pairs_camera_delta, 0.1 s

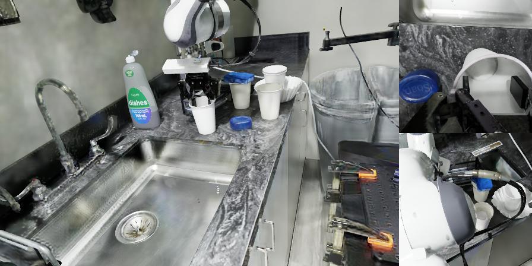R 11 -84 885, 15 87 46, -92 -4 38, 54. Camera 428, -15 -87 -47

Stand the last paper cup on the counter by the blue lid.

position x=-1 y=-1 z=-2 rotation rx=+0.0 ry=+0.3 rz=+0.6 grip=+1
